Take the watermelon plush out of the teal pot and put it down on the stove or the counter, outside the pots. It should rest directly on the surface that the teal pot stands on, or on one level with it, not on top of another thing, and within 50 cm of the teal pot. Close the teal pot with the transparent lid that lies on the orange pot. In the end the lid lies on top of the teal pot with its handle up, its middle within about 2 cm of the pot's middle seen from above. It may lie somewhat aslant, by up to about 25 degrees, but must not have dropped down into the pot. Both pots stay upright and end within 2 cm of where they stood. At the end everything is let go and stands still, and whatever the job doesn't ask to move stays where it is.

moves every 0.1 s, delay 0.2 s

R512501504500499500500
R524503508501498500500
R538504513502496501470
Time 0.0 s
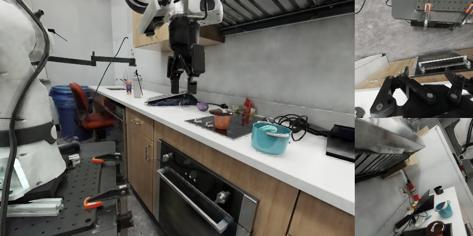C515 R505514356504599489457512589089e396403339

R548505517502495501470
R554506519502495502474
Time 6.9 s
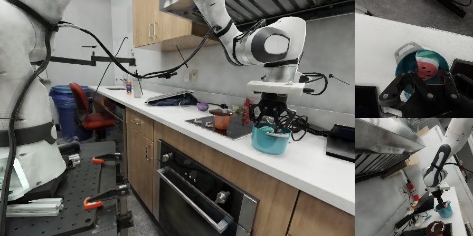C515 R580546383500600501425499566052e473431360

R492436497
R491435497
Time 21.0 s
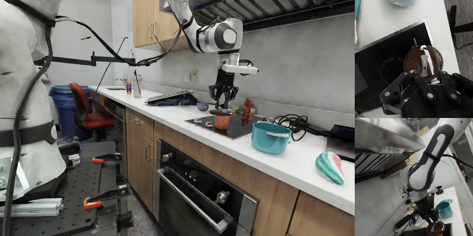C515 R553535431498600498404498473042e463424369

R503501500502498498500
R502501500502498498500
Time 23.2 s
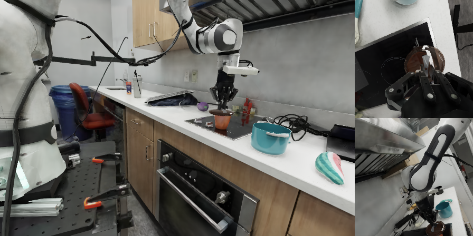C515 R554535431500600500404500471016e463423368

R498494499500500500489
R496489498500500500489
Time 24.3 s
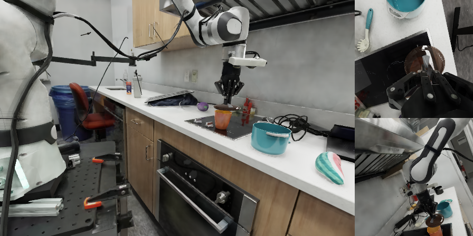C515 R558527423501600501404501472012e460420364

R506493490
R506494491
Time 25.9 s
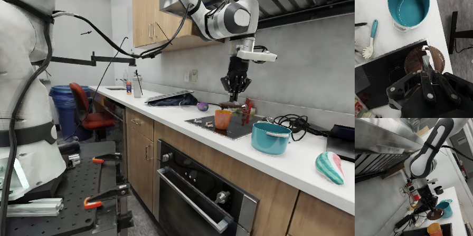C515 R560524417500600500404500471012e461420363

hold
hold
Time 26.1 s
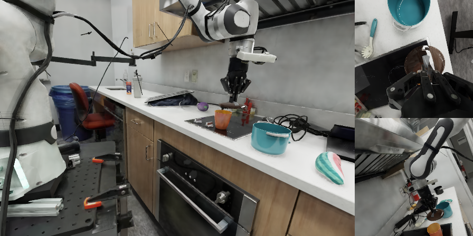C515 R561524418499600500404499471012e461420363

hold
hold
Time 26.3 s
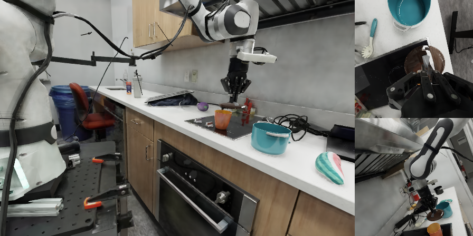C515 R561524418500600500404500471012e461420363

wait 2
R505500491
R511500482
R518499471
R524500463
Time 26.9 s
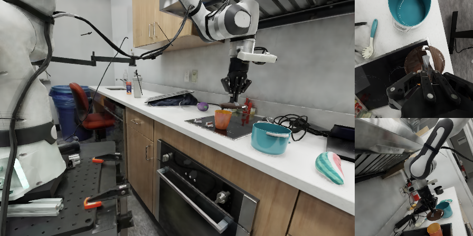C515 R562524416500600500404500471012e461420363

R523500464
R524501464
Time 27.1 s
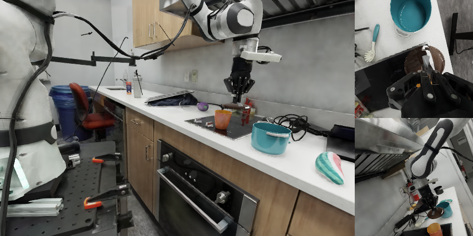C515 R565524411500600499404500471012e462420362

R524501464
R523501466
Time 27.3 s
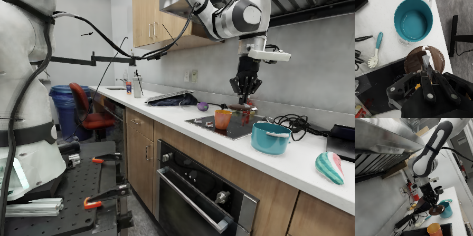C515 R568524405501600499404500472012e463421360

R525502465
R526502464
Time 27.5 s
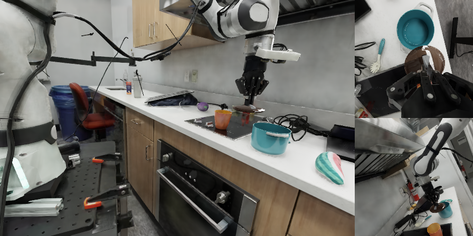C515 R572524399501600499404500472012e465422358

R525502465
R522508470
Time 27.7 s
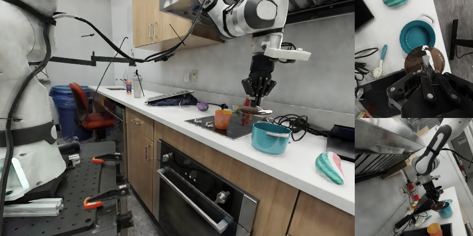C515 R575524394500600499404500472012e466423357

R518513476
R514516482
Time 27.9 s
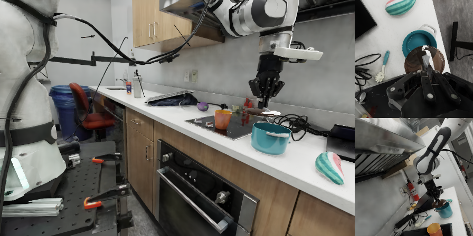C515 R579524388500600499404500472012e468424356

R512516486
R509511491
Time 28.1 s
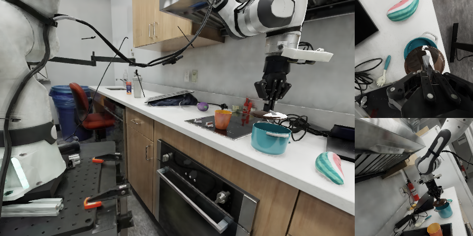C515 R581526385500600499404500472012e470426355

R507510495
R506510497
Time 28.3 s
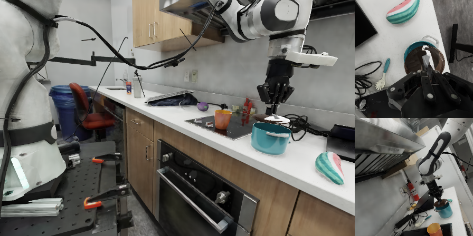C515 R581528383499600499404499472012e471427354

R505510499
R505511498
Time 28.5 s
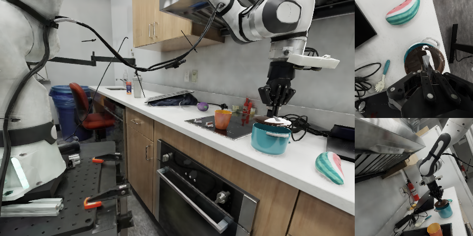C515 R582530382499600499404498471012e471428354

R506512498
R506512498
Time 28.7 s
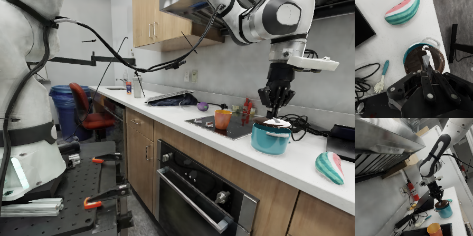C515 R581531382498600499404498471012e472428354

R506510498
R506507498
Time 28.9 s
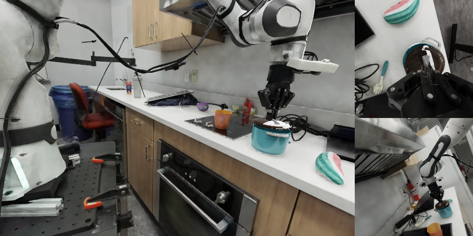C515 R582532382498600499404498471012e472429354

R506504498
R505503499
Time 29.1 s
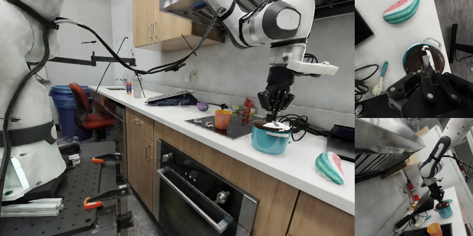C515 R582533382498600499404497472012e473429354

R505502499
R505502499
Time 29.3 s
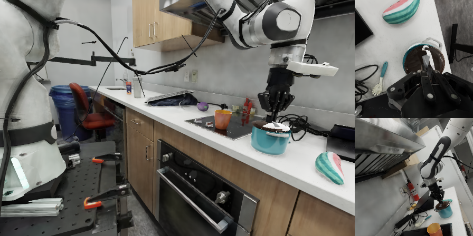C515 R582534382498600499404497472012e473429354

R504502499
R502502499
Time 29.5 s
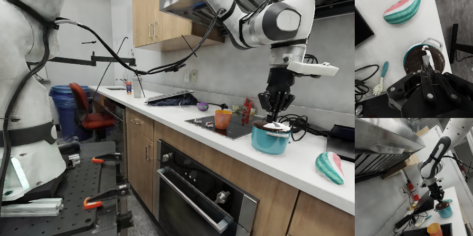C515 R583534382499600499404499471012e473429354

hold
R498501501
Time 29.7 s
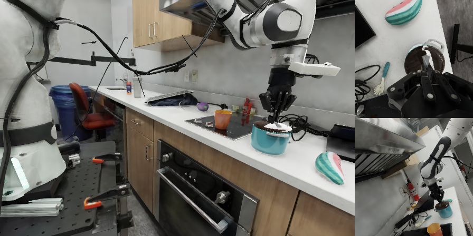C515 R583534381500600500404500471012e473430354

R498500502
R498500501
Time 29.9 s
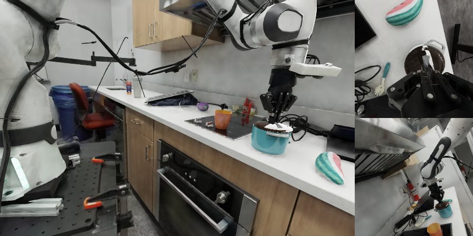C515 R584534382500600500404500471012e473430354

hold
hold
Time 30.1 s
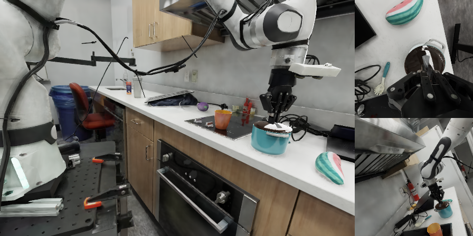C515 R583534382500600500404500471012e473430354

hold
hold
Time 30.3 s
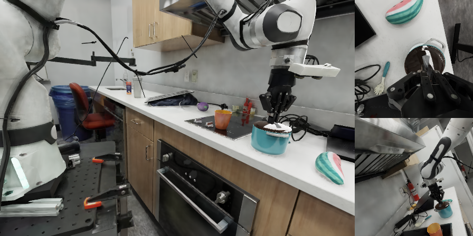C515 R583534382500600500404500471012e473430354

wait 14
R500502500
R500503500
R500502500500500500521
R500501500500500500521
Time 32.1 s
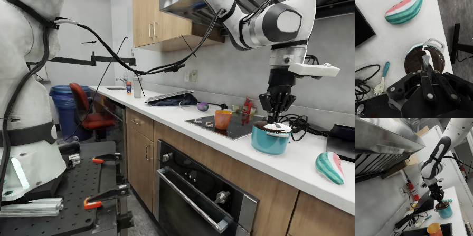C515 R583534382500600500404500471012e473429354

R501501500500500500520
R501500500500500500511
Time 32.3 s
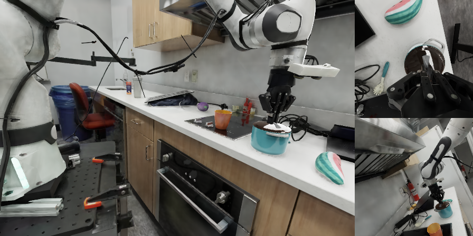C515 R583534382500600500404500471022e473429354

R499494499
R497487499
